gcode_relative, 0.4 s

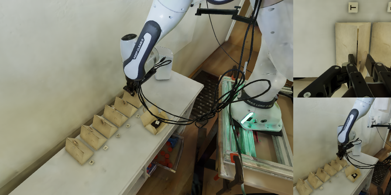R 559 -30 74, 0 0 -100, 34 94 0, 24. Camera 298 571 764, 19 -64 -75, -96 -29 0

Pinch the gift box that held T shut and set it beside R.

G91 G1 X-0.2 Y0.5 Z-0.1 A0.0 B0.0 C0.0 S0.3
